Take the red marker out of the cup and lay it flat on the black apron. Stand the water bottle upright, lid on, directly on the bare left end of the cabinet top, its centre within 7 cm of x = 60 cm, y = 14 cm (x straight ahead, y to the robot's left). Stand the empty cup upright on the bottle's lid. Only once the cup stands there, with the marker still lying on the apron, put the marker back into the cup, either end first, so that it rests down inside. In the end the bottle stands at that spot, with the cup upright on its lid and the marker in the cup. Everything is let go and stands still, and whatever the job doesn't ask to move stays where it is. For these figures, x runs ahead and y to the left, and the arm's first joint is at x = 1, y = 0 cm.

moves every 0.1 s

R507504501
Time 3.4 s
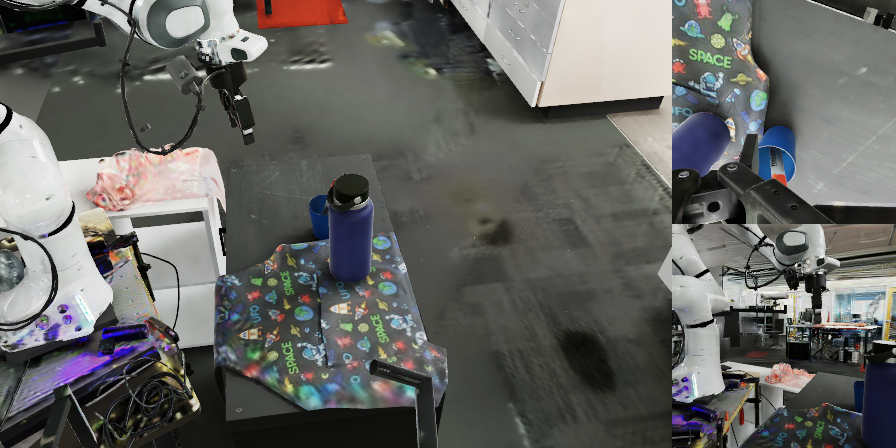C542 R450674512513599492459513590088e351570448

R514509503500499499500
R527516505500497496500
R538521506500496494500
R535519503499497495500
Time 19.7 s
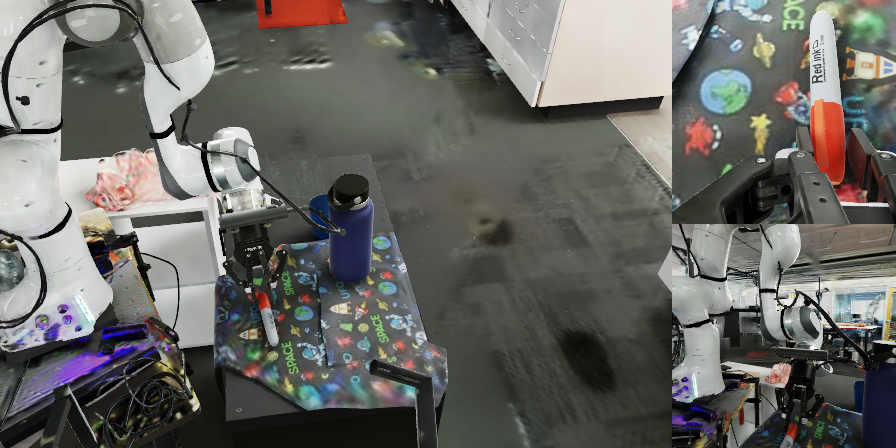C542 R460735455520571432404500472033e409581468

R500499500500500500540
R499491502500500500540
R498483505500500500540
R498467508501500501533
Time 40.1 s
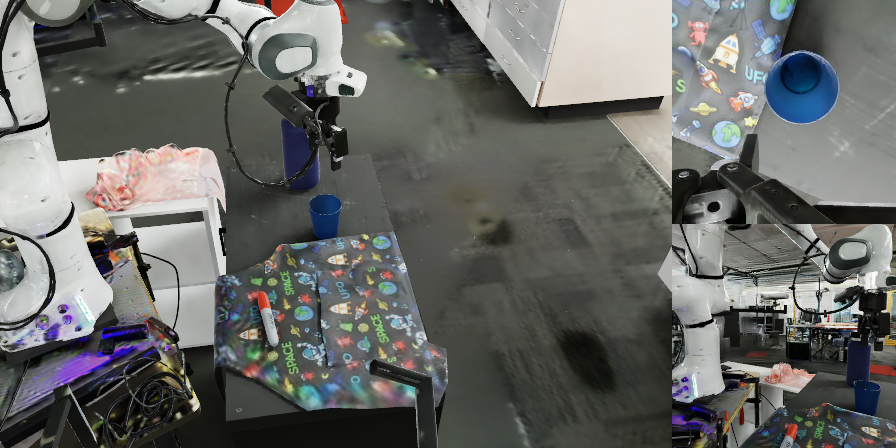C542 R491694516501600497447503585088e395574468

R497529487503501501500
R497525491503502501500
R496522493503502501500
R496520493503502501500
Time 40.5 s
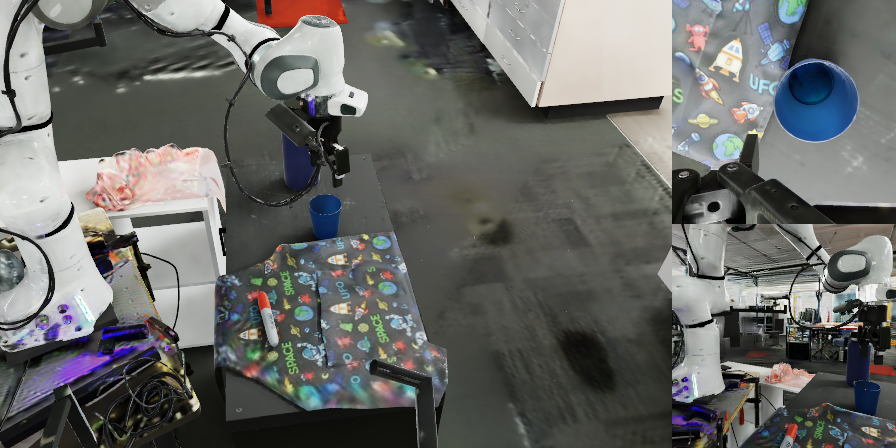C542 R492702513501600498447503585088e399576469

R496516494502502501500
R496513495502502501500
R496511496
R495510496
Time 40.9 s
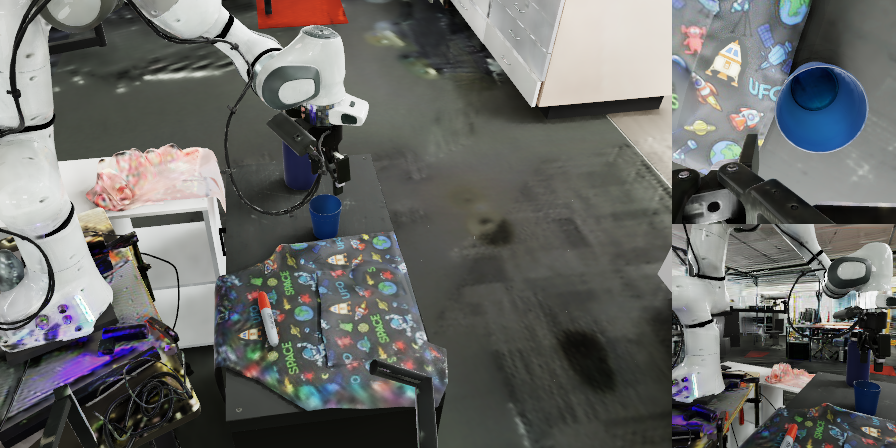C542 R492706513501600498447502585088e401577470

R495510496
R495510496
R495508496
R495505496
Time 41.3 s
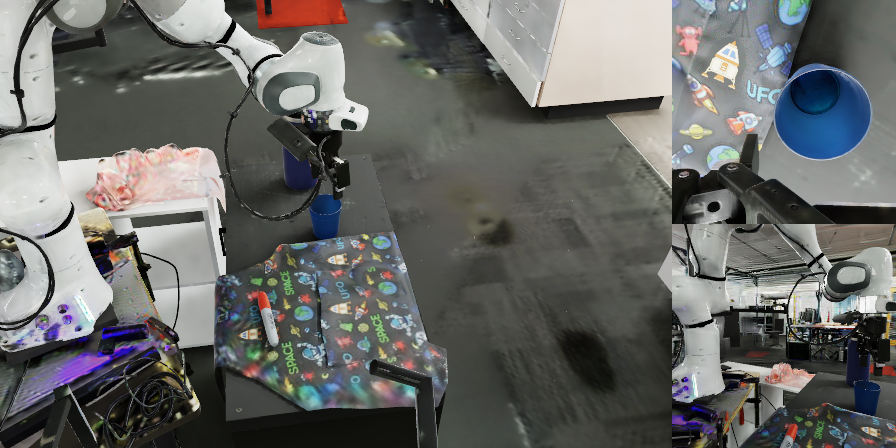C542 R492709513501600498447502585088e402578470

R496502496
R496500496
R495499496
R495499496
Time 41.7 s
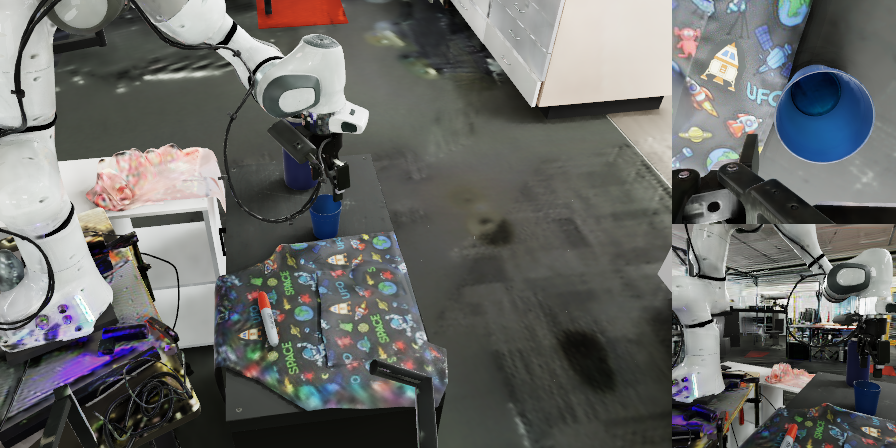C542 R492710512500600498448502585088e403578470

R495498497
R496497498
R497496499
R498496500
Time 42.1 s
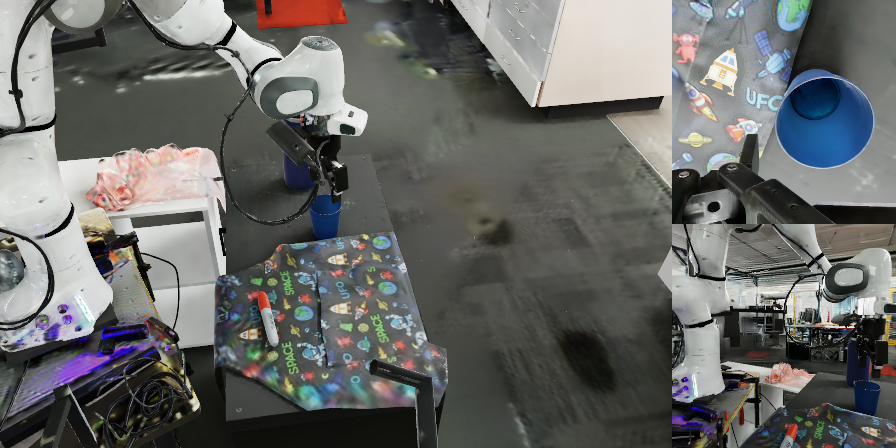C542 R491710512500600499449501586088e402578470

R499497500
hold
hold
hold
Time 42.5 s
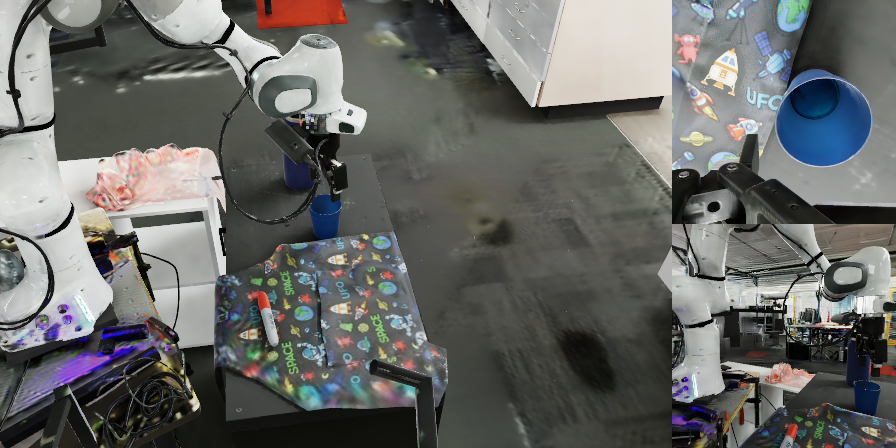C542 R491709511501600500449501586088e402577470

hold
R500509501
R500517501
R501526501
R503531502
R504531503
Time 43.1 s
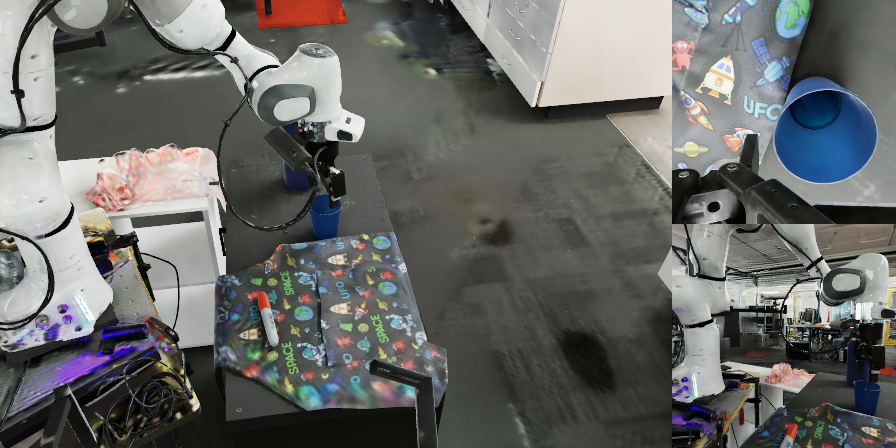C542 R490714511500600499449501586088e403578470

R504527503
R505523503
R505518503
R505516503
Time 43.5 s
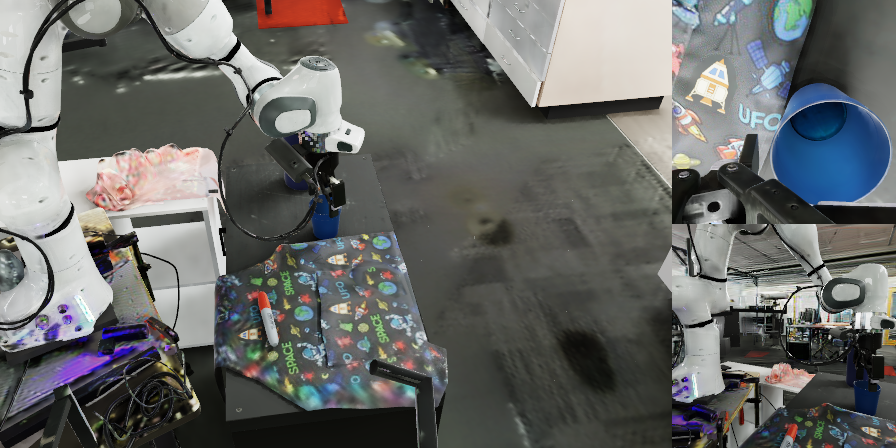C542 R490720511500600499449501586088e407581472

R505515503
R505514503
R505513503
R505513504
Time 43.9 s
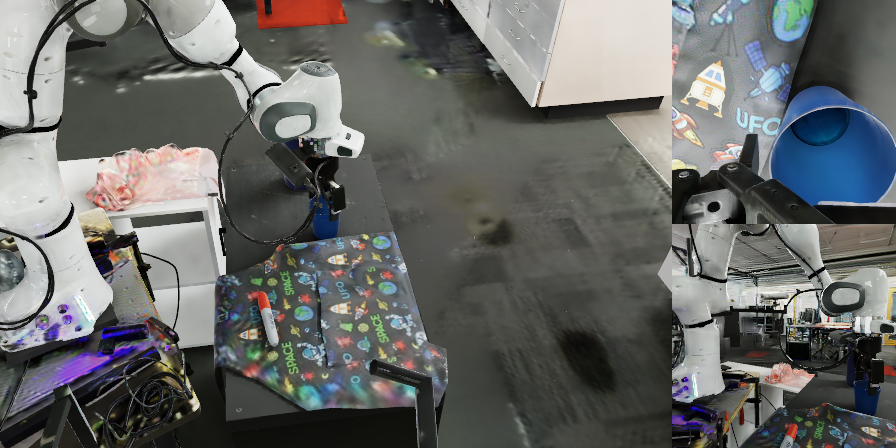C542 R490723511500600499449501586088e408582473

R505510504
R505508504
R505506504
R505505504
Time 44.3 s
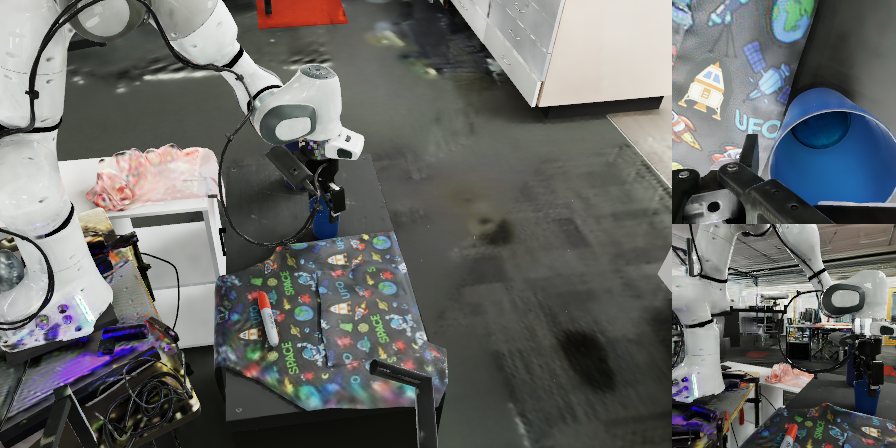C542 R490724511500600499449501586088e409582473

R505505504
R505505503
R504504503
R504502503
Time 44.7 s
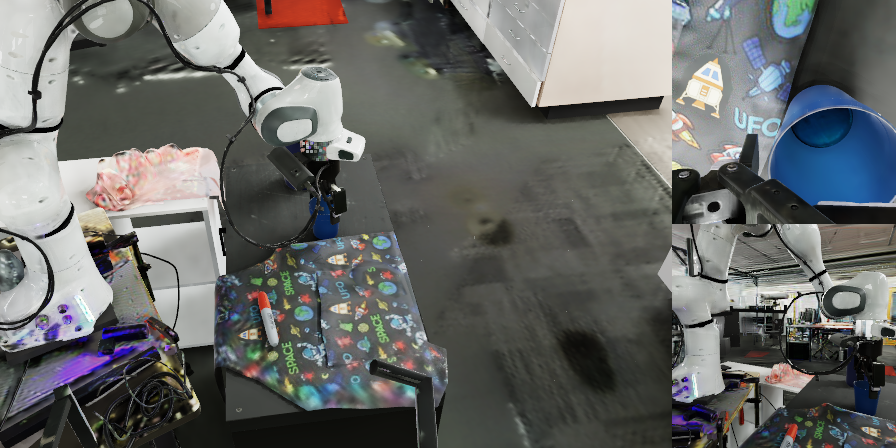C542 R491725511500600500449501586088e410583473

R502501502
hold
hold
hold
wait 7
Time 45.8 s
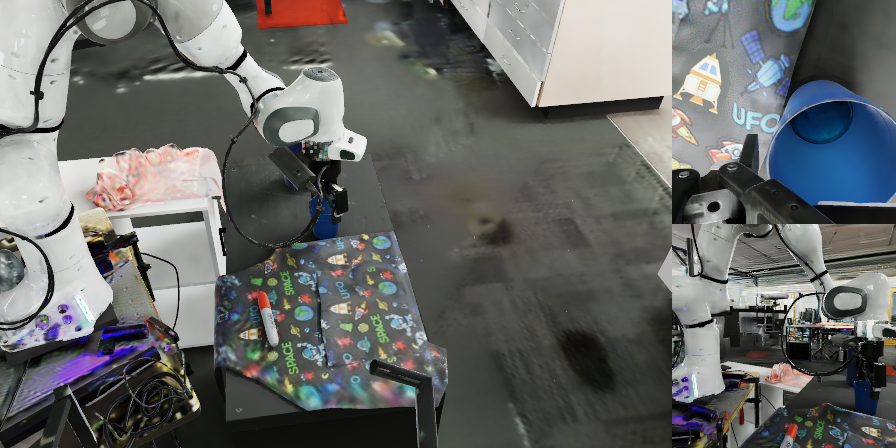C542 R492725512500600500448500586088e411583474

R499499499500500501460
R499499499500500501460
R499499499500500501460
R499499499500500501460
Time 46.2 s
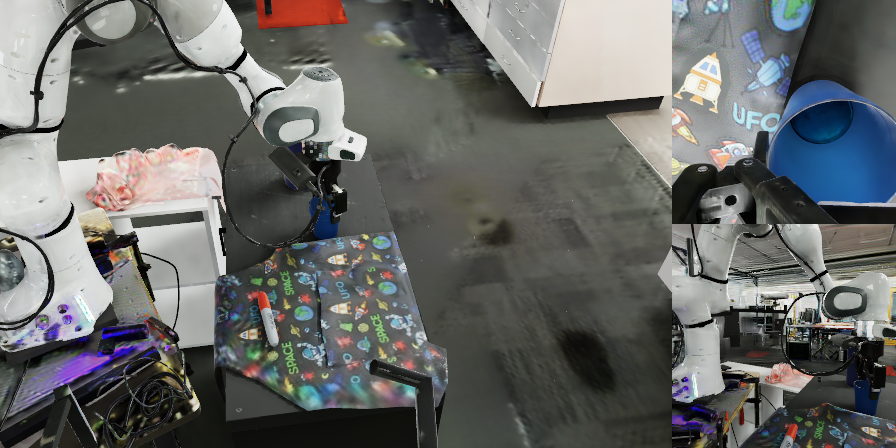C542 R492725512500600500448500586076e410583474

R499499499500500501460
R499499500500500500460
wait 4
R499491499
R500483499
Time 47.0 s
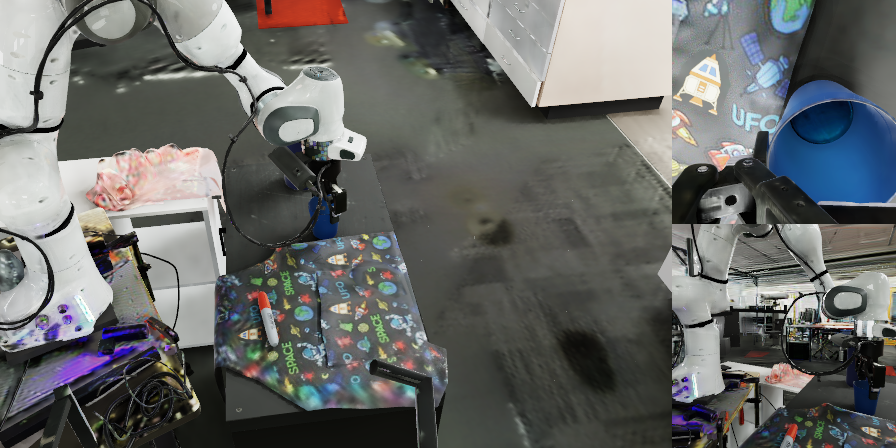C542 R491725512500600499448500586076e410583473

R500469500
R500457500
R499443503
R498433506
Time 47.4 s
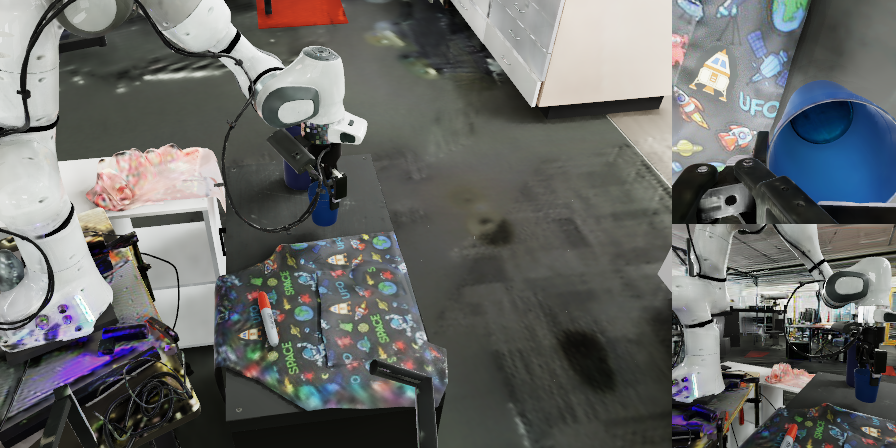C542 R491713513500600499448500585076e404579471

R497429511
R495428514
R493430520
R492433524
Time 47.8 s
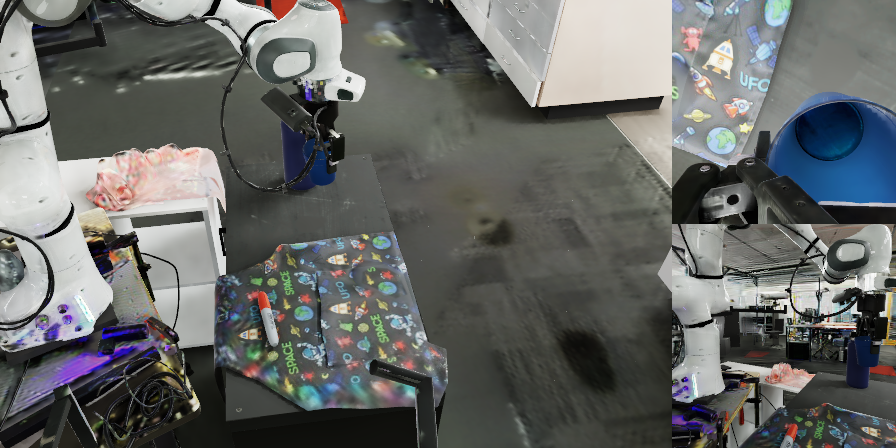C542 R489691517500600500447500585074e394573467

R492436530
R491439533
R491443539
R491446542
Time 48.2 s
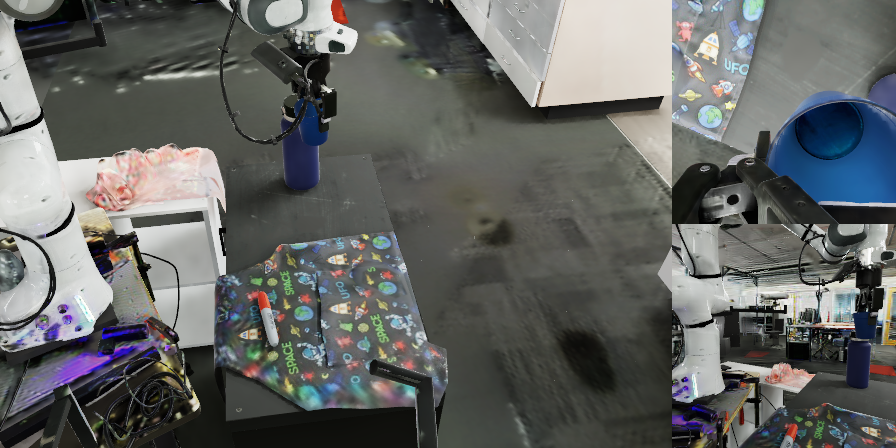C542 R485672526500600500447500585074e387571465

R490451549
R489456553
R490470554
R492481552
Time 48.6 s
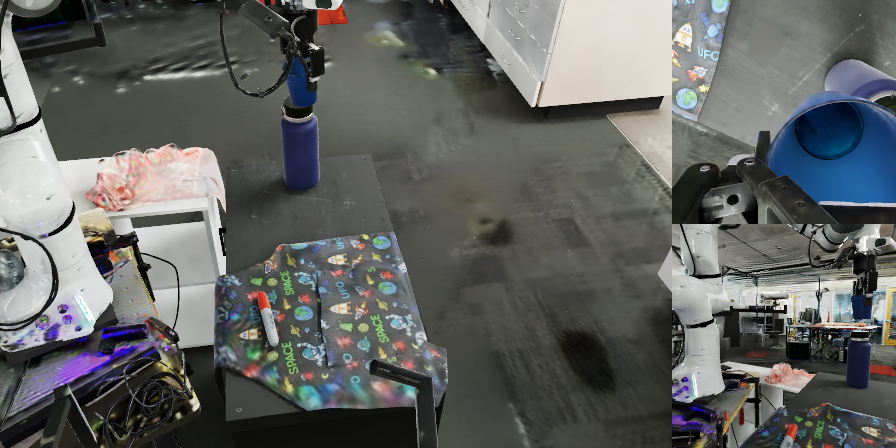C542 R479657540500600500447500585074e385571467

R495492547
R501500535
R504506530
R505509526
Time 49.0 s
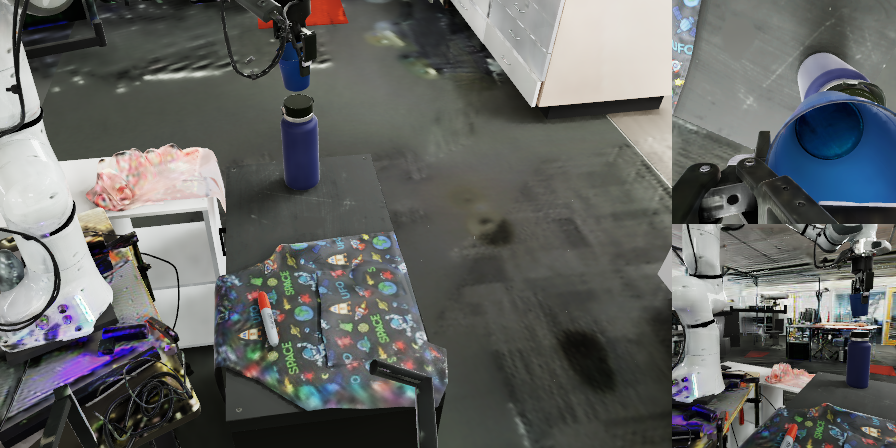C542 R476655550500600501447499585074e387572470

R505510525
R505509523
R505508520
R506508517
